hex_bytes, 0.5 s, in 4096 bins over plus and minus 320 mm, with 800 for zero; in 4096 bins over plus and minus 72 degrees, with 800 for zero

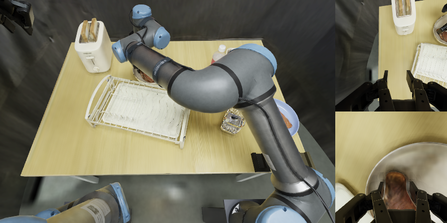R -136 718 653, -11 99 -8, 83 13 54, 53. L -402 302 422, -18 95 27, 98 18 2, 38. Camera 745, 0 88 48, 100 0 0

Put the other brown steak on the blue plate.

802803829800800800664800800800800800800906
